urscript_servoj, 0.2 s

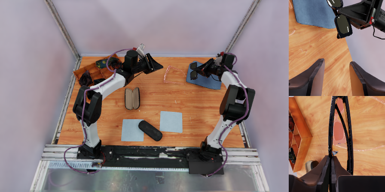R joints -14 110 80 -10 -43 40, 494 -291 160, 70 53 -48, -16 -53 -83, 3. L joints -29 109 82 13 25 -52, 437 -51 247, 56 -80 -22, -32 -45 83, 31. Camera -166 12 957, 50 2 -87, 2 -100 -1
servoj([-0.2423, 1.9282, 1.3980, -0.1733, -0.7498, 0.7009]) # right
rq_move(245) # right
servoj([-0.5078, 1.8987, 1.4347, 0.2202, 0.4449, -0.9049]) # left
rq_move(166) # left

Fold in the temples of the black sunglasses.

servoj([-0.2708, 2.0221, 1.5640, -0.2899, -0.6303, 0.5235]) # right
rq_move(255) # right
servoj([-0.5373, 1.9667, 1.5075, 0.0860, 0.3273, -0.7647]) # left
rq_move(151) # left
